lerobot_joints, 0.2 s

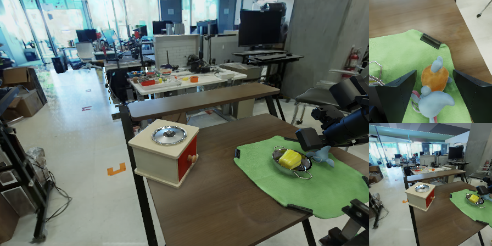R joints -8 134 67 13 2 3, 489 -79 35, 58 -13 -80, -21 -98 0, 61. Camera 192 457 372, 83 -30 -46, -35 -93 -3
{"j1.pos": -8.4, "j2.pos": 134.2, "j3.pos": 66.9, "j4.pos": 13.4, "j5.pos": 2.5, "j6.pos": 3.2, "grip.pos": 71}

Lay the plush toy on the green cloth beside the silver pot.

{"j1.pos": -8.4, "j2.pos": 134.2, "j3.pos": 66.9, "j4.pos": 13.4, "j5.pos": 2.5, "j6.pos": 3.2, "grip.pos": 70}
